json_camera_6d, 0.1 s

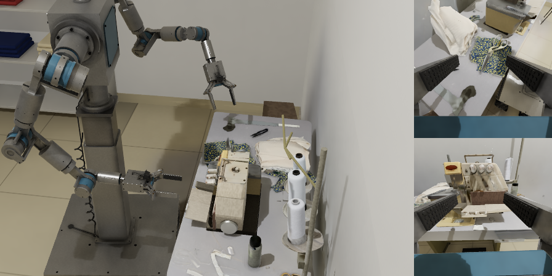R -102 186 1882, 99 12 -10, -15 57 -81, 91. L 83 -136 2245, 28 96 -8, -91 24 -33, 92. Base. Camera 1335, 0 -82 -57
{"right": {"position": [-0.102, 0.186, 1.882], "rotation": [0.039, -0.815, -0.578, -0.151, 0.567, -0.810], "gripper": 0.091}, "left": {"position": [0.083, -0.136, 2.245], "rotation": [0.297, -0.163, -0.941, -0.913, 0.238, -0.330], "gripper": 0.092}, "base": [0.000, 0.000, 0.000]}

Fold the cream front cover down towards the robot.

{"right": {"position": [-0.103, 0.185, 1.881], "rotation": [0.038, -0.815, -0.578, -0.151, 0.567, -0.810], "gripper": 0.093}, "left": {"position": [0.083, -0.136, 2.245], "rotation": [0.297, -0.165, -0.941, -0.913, 0.239, -0.330], "gripper": 0.093}, "base": [0.000, 0.000, 0.000]}
